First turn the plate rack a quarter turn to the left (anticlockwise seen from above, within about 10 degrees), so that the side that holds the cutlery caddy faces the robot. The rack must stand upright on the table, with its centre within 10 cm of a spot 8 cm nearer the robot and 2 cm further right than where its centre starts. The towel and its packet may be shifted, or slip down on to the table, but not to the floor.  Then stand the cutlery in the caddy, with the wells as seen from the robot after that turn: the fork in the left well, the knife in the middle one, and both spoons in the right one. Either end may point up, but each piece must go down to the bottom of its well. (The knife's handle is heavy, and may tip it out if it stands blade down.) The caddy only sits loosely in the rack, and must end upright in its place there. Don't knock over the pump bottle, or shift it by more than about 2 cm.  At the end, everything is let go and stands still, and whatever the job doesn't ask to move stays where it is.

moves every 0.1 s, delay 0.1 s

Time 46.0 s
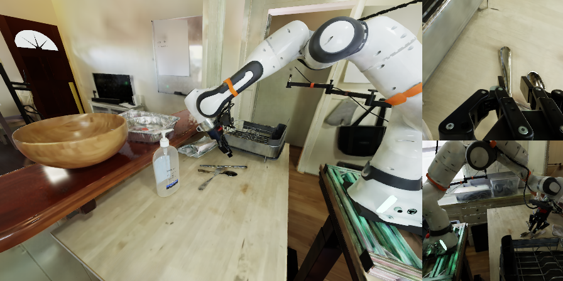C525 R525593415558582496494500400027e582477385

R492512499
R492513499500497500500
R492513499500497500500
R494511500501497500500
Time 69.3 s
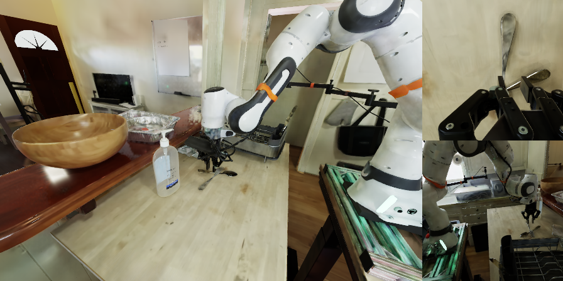C525 R500598391504600506416500554027e593461383

R502498500
R502498500
R502498500
R502498500
R502498500
R502498500
R502498500
R503508498
R504515497500501499500
R504521497500502500500
R504524496
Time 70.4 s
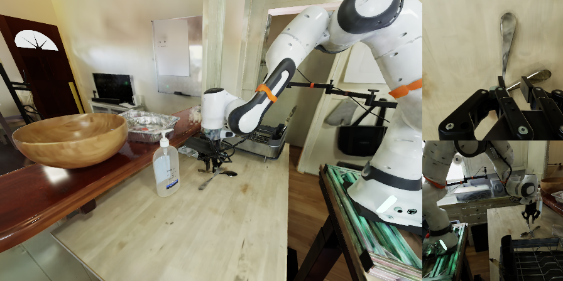C525 R500600391504600506416500554027e592462383

R502522496
R499519497
R498516498
R497514498
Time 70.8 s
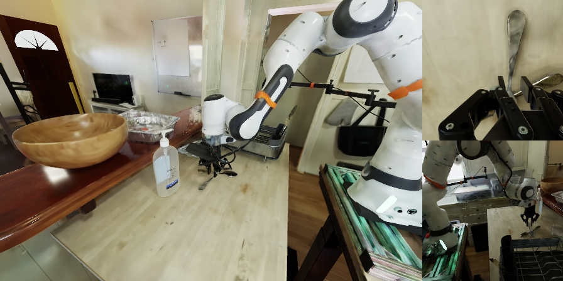C525 R502605390506600506417501555027e590464383

R496513499
R496512498
R495511499
R495510499
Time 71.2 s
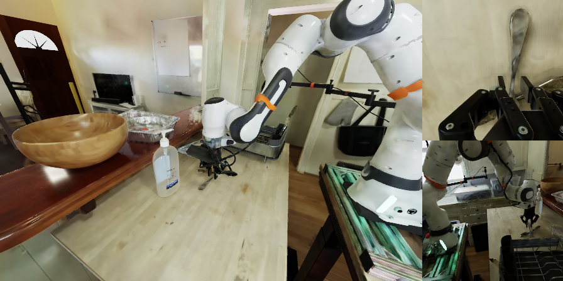C525 R502607390506600506417501555027e589465384

R495509499
R494508499
R494507499
R494506499
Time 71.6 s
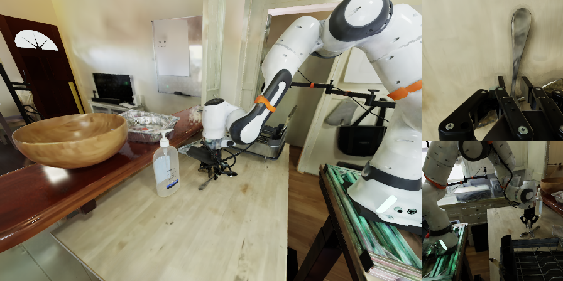C525 R502608390506600506417501555027e589466384

R494506499
R494506499
R495505499
R497504500
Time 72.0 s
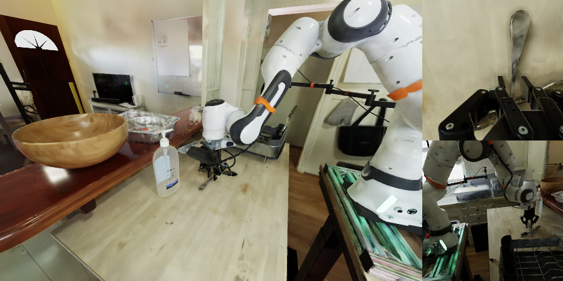C525 R502609390505600506417501555027e589466384

R498502500
hold
hold
hold
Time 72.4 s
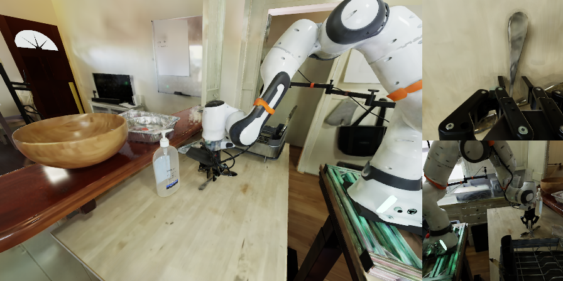C525 R501610390504600506417500555027e588467384

hold
R501499500500501499474
R501499500500501499474
R501500500500501499476
R502500500500500499486
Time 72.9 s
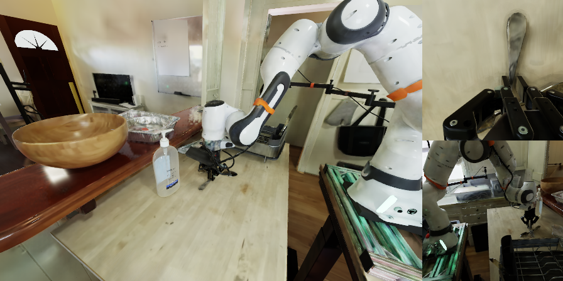C525 R500610390504600506417500556012e588467384

R502499500500500499492
R502497500500500499493
R502491500500500499493
R502485500
R502468500
R503452499
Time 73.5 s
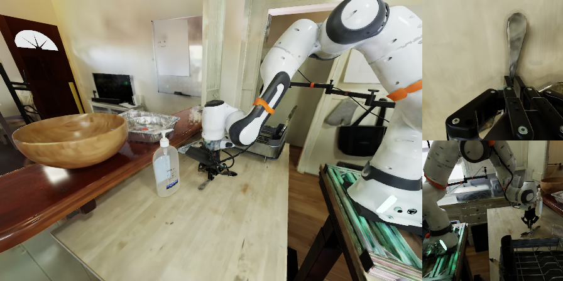C525 R500609390503600506417499556008e589466384

R505455498
R507465497
R510479496
R513489495498499498493
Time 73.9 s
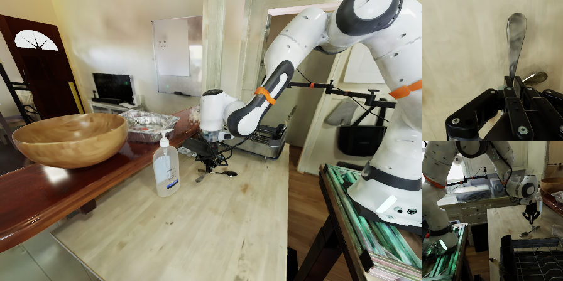C525 R498600391503600508418498557008e591463382

R513493495497499498493
R513493495497499498493
R510492497
R507492498
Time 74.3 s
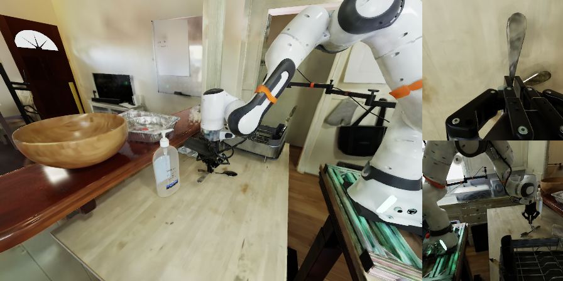C525 R500599390504600506417500556008e592461382

R504494499
R501497499
hold
hold
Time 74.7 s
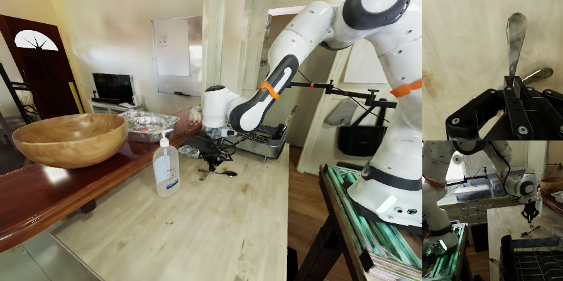C525 R501597390504600506417501556008e594460382

R499502500
R498502500
R498502500
R498502501
R498502501
R498502500
R498502501
R503490503498497502493
R507479505495493504493
R516459509490487506493
R525442512488483508493
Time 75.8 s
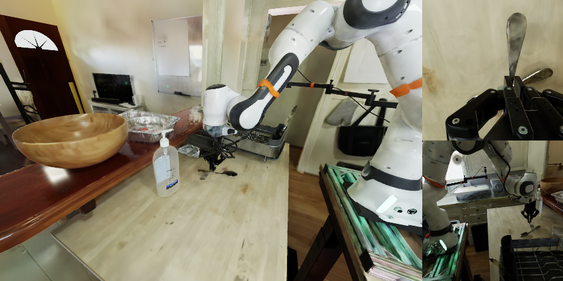C525 R502595390504600502415502552008e596458383

R533434515486481509493
R539433516487480509493
R544439515487479507493
R546445514487478506493
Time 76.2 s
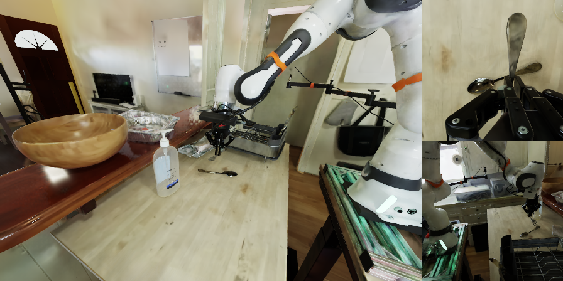C525 R509575395495598481406501533008e612448386

R545450514486478505493
R544453514485479504493
R543457516485479503493
R540458517485479502493
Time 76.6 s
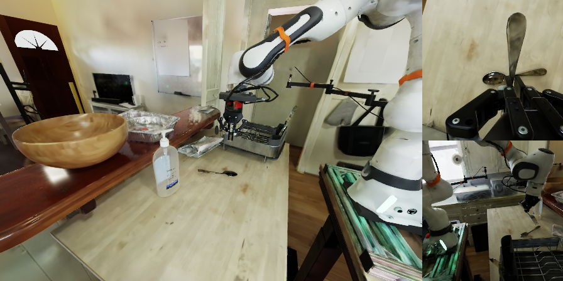C525 R521562399496594465401501513008e623443384

R538460518484479501493
R536462519484480501493
R535465520483480500493
R534469521483481499493
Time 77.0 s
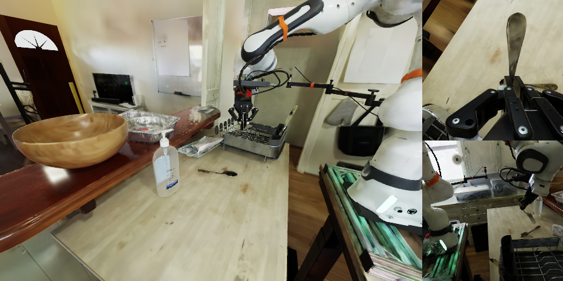C525 R534551403506586450400502490008e627442385

R522479518487487499493
R524484523488486498493
R530487526488484496493
R524491524491487496493
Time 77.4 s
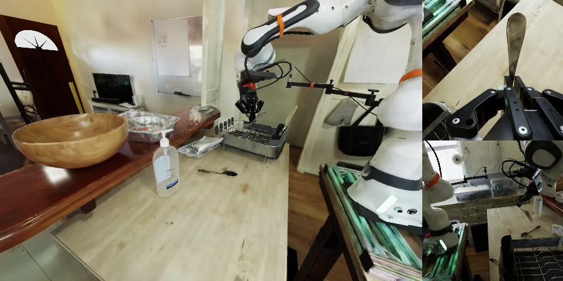C525 R544543405516577438403499474008e629445391

R527492528490486495493
R531491529489484494493
R525495526493487494493
R526495528492487493493
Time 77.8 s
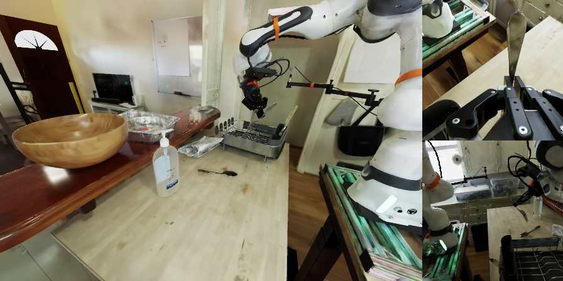C525 R553539409528567432409498460008e628450399

R531494530491484492493
R525497526494487493493
R526497529493486492493
R531495530492484490493
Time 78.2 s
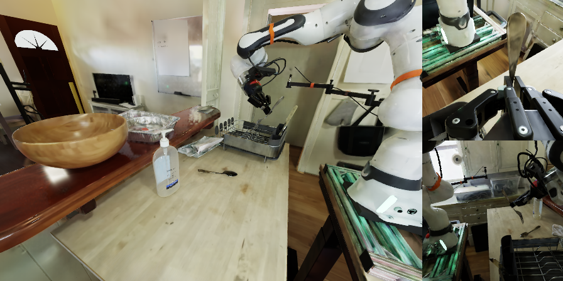C525 R562535413542558430415497447008e626455405

R525498527495487492493
R527498529495486491493
R532496531494484489493
R525498528496487490493
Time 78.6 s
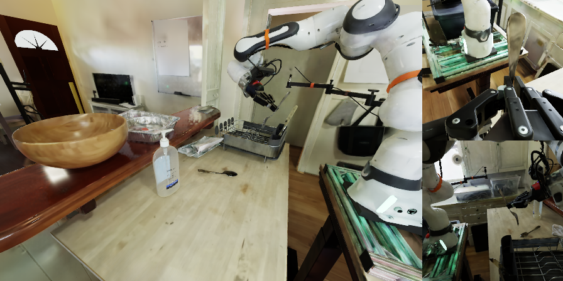C525 R571532418556547432424496435008e624461409

R527499529496486489493
R532499530495484488493
R525500526497487490493
R526509527497487489493
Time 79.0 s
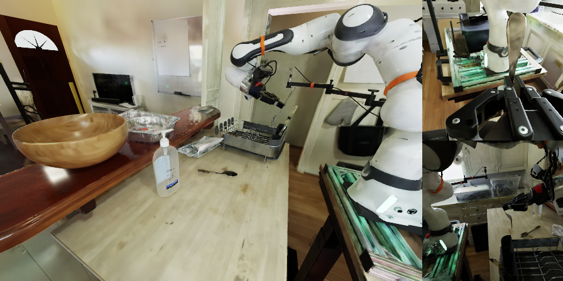C525 R580530423570535438435496424008e620466412

R529516528497485488493
R523526524499488490493
R513533518501493493493
R506537513503497495493
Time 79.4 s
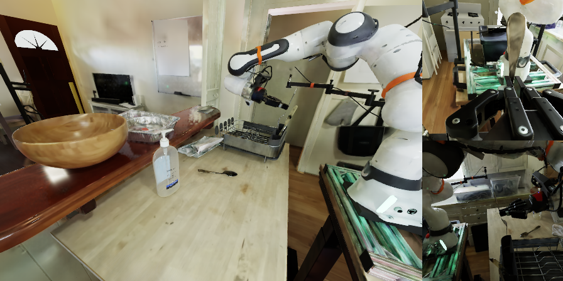C525 R587533427580525445444496417008e618470414

R504539512504498497493
R503547512505498498493
R502552512506498499493
R502542511506498499493
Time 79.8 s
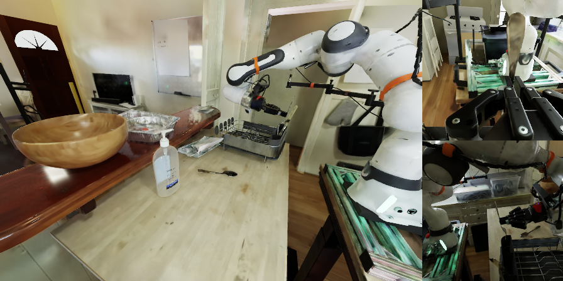C525 R588543428581522445445495417008e616476417

R502541510506498499493
R501538511506498499493
R501537511507498499493
R501530511507498499493
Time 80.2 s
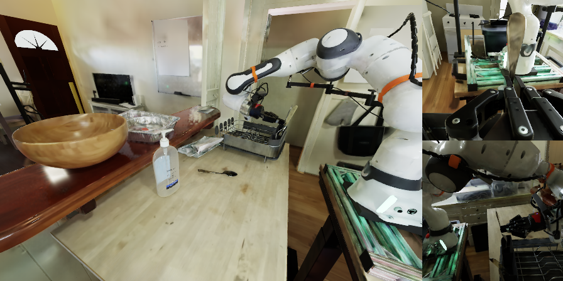C525 R588552428581522445445495417008e615480419

R501528512507498499493
R501526512507498499493
R501525513507498499493
R501524513506498499493
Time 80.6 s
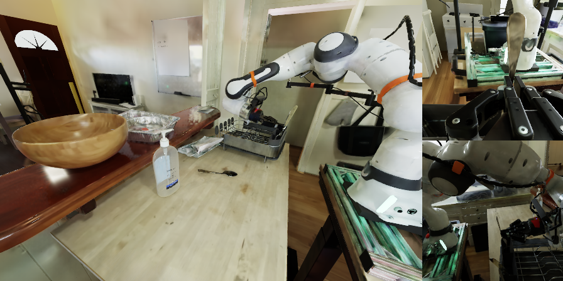C525 R588557427581522445445495417008e614483419

R500523513506498499493
R500522513506498499493
R499522513506498499493
R499522513507498499493
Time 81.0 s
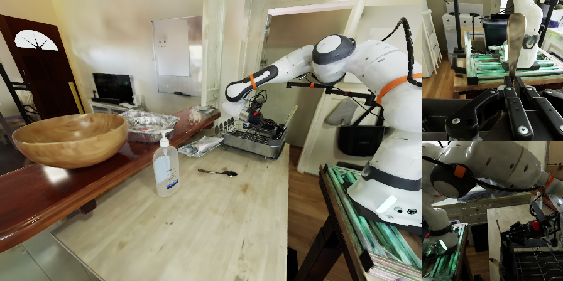C525 R588561427581522445445495417008e614484420

R499519514507498499493
R500516514507498499493
R500513514506498499493
R500512513506498500493
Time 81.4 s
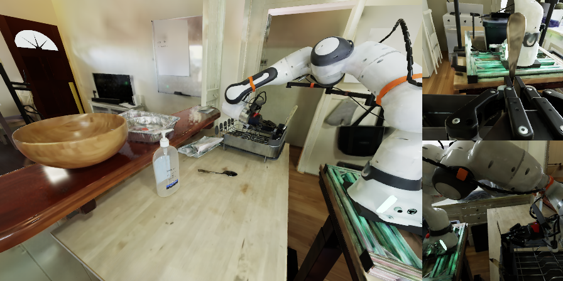C525 R588563427581521445445495417008e613486420

R500512513506498499493
R500512513506498499493
R500510510505499499493
R500507506504499500493
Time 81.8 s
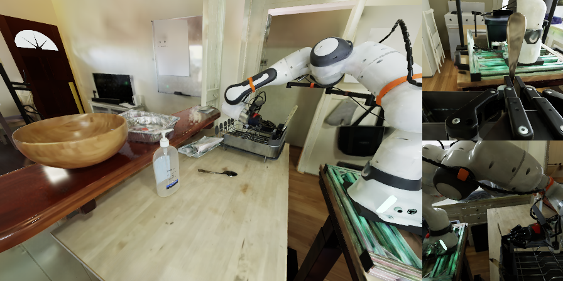C525 R588564429582523447446498416008e612486420

R500504503
hold
hold
hold
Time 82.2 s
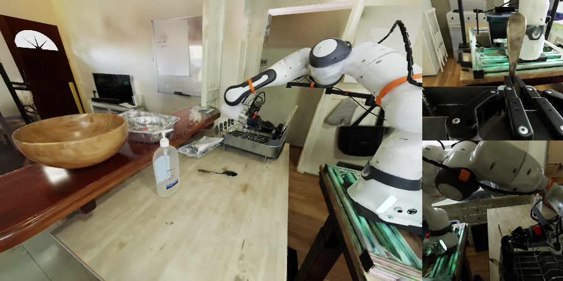C525 R588566431582524448447500415008e612487420

hold
R500500500500501500519
R500500500500501500519
R500500500500500500518
R500499499500500500509
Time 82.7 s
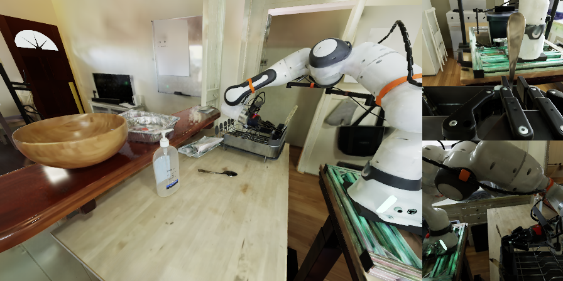C525 R588566431582524448446500416021e612487420

hold
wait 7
R490494506
R480490513
R467486511501498502500
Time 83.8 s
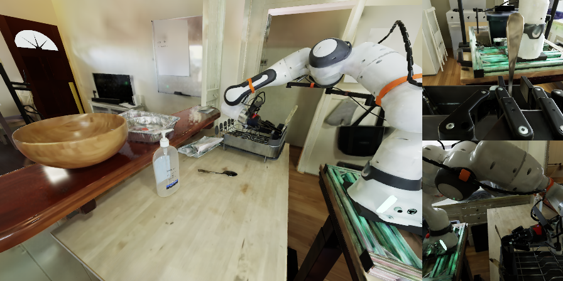C525 R587566431582525448446500416026e611487419

R458484507502496504500
R455485502502494506500
R456488491503492508500
R460491482504490511500
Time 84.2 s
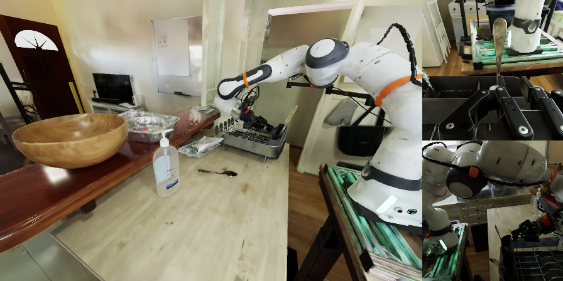C525 R575561432582532453450502414026e605487416

R468494480504490511500
R469498480505490513500
R470502481506490513500
R471506482507490513500
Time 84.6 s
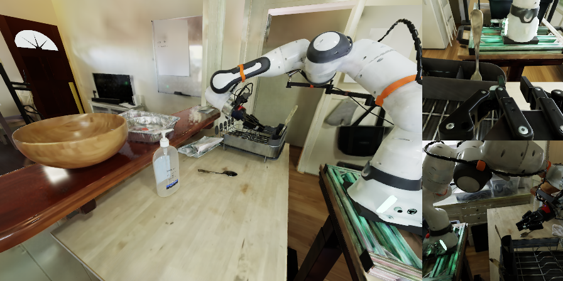C525 R562560425581544462458499409026e601484412

R469510483507489512500
R468512485507489512500
R466514485506489512500
R476511491505492509500
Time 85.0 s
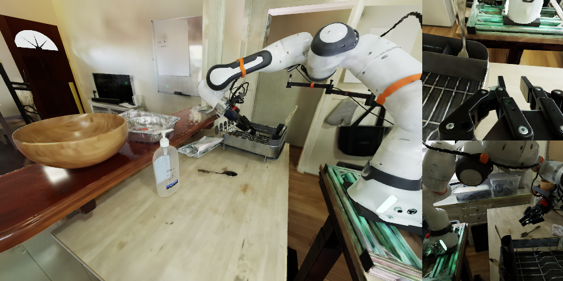C525 R550563419577558472467499406026e599480408

R476512493504492509500
R473514494504492510500
R467516493504490512500
R474512494503491510500
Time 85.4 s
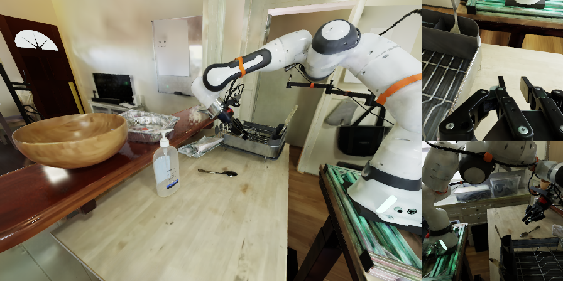C525 R540568415572567480473500404026e596479405

R473514493502491509500
R470517493502491510500
R466521493502490511500
R473518494501492509500
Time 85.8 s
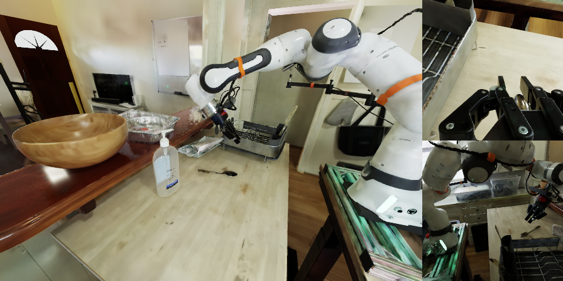C525 R530572412565575488481501402026e593479402

R472520492500492508500
R469524492500492509500
R465528491500492510500
R472524493499494508500
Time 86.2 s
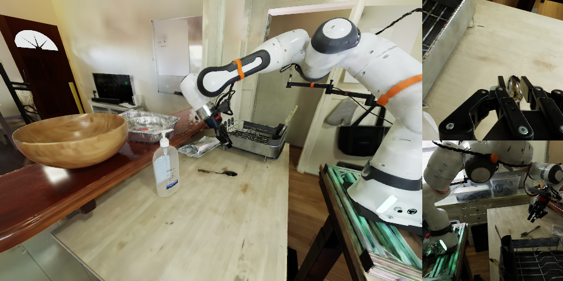C525 R521577409558581494488501401026e591480400

R471526492499494507500
R469528492499494508500
R465531491499493508500
R471527493499494506500
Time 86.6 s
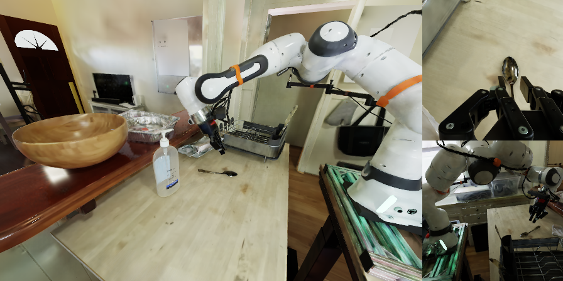C525 R512583405551586498494501400026e588482399

R474526494499495505500
R477524497499497504500
R480523499499497504500
R482521501499497503500
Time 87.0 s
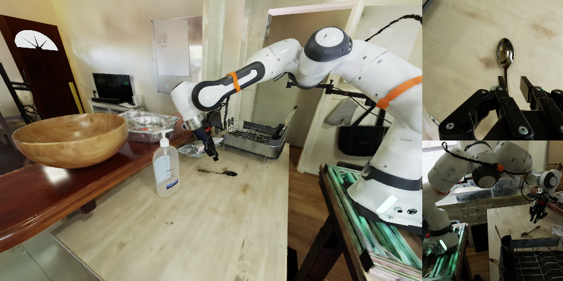C525 R505589401546589500498501400026e585486397

R485519502499498502500
R487516502
R488515502500498502500
R489514503
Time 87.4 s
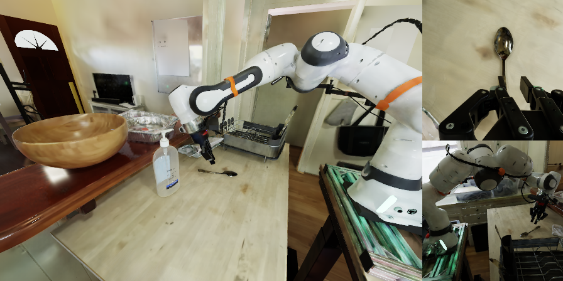C525 R502593399544590500499500400026e583489396

R490514503
R491514503500498501500
R492513504
R494511504
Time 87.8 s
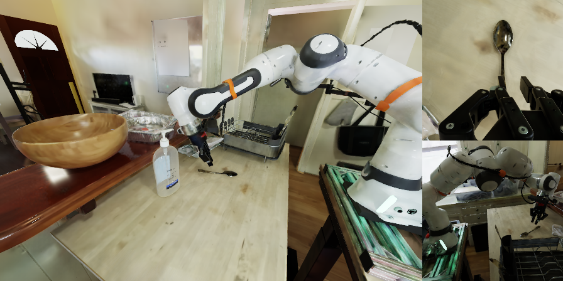C525 R500595398543590501500501400026e582491395

R496509505
R497508506
R497507506
R497507506
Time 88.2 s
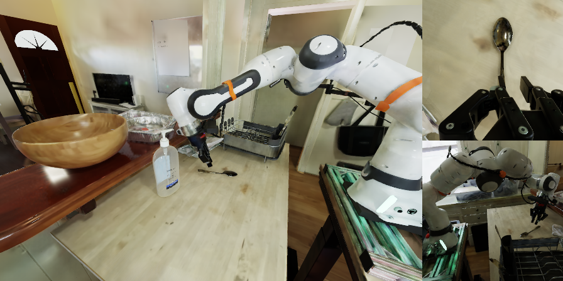C525 R499596398542591501501501400026e581492395

R498507504
R498505502
R499503501
hold
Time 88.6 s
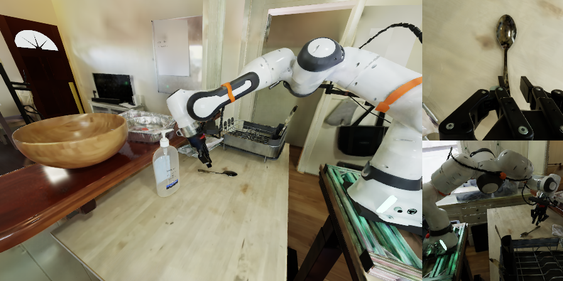C525 R499598400542591501502500400026e581493395

hold
R501498500
R501498500
R501498500
R501498500
R501498500
R501498500
R502499500
R503508500500501500500
R503515500500502500500
R504521500
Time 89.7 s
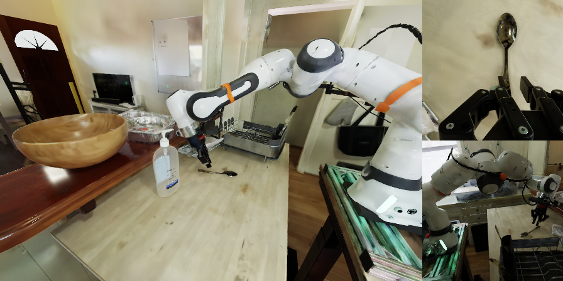C525 R498598400542591501501501400026e580494394

R503524499499503500500
R502523498499503501500
R500520498500503501500
R499516497500503501500
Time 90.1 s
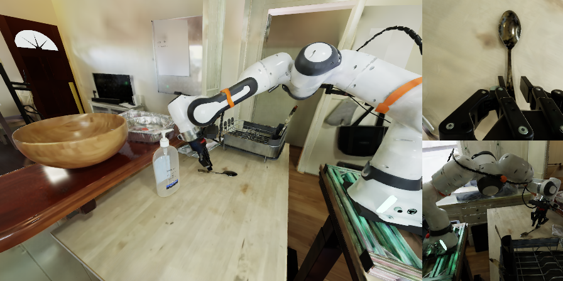C525 R500603401543590500501500400026e580496395

R498514497500503501500
R498513497500503501500
R497511498501503501500
R497511498501503501500
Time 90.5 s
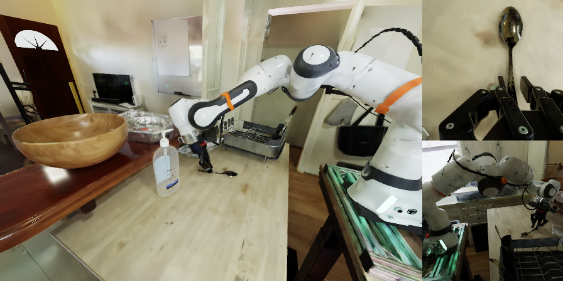C525 R500606400543590500500500400026e580498395

R497509498501503501500
R496508498501503501500
R496508498500503501500
R496507498500503501500
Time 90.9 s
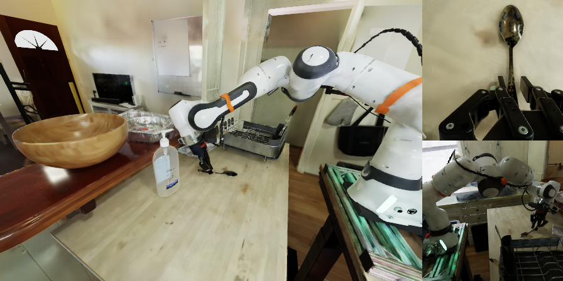C525 R500607400543590500500500400026e580498395

R497507498
R497506498
R497506498
R497505498
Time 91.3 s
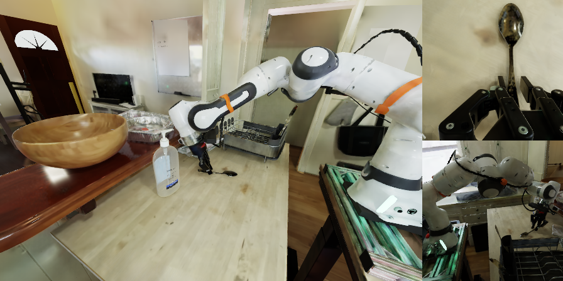C525 R500608400543590499500500400026e579499395

R498504499
R499502499
hold
hold
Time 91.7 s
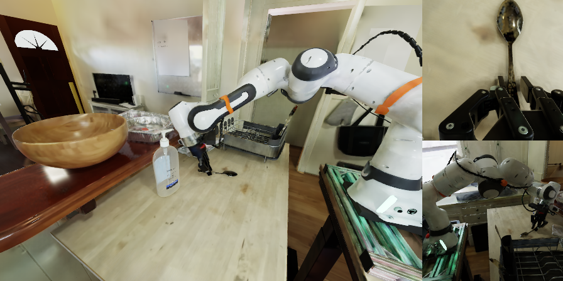C525 R499609400543590499498500400026e579500395

hold
R500499500500500500474
R500499500500500500474
R500499499500500500477
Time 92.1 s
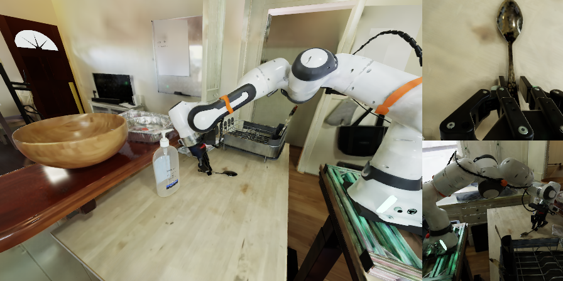C525 R499609400542591499498500400019e579500395

R501499499500500500486
R501498499500500500486
R501496499500500500486
R501490499
R501484499
R501468499
R501452499
R503455498
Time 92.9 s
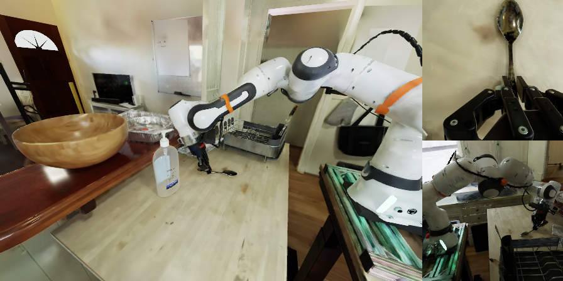C525 R498607400541591499498500400014e579499395

R508464498
R511477497
R514487496499499497490
R514491496498499497490
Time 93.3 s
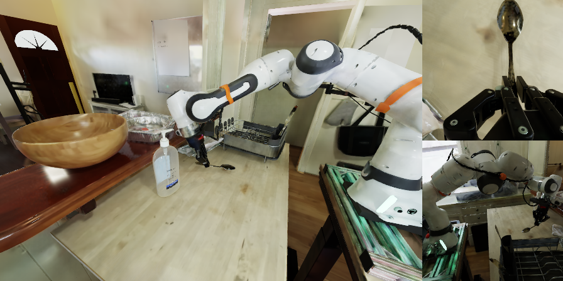C525 R496599401540592500497501400014e580494394

R514490496498499497490
R511489498
R508490499
R504493500
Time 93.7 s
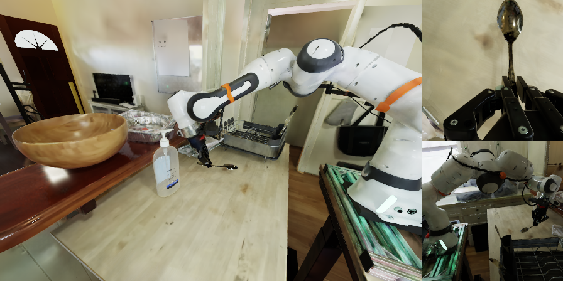C525 R499598400542591499497500400014e581493395

R502497500
hold
R499502499
R498502499
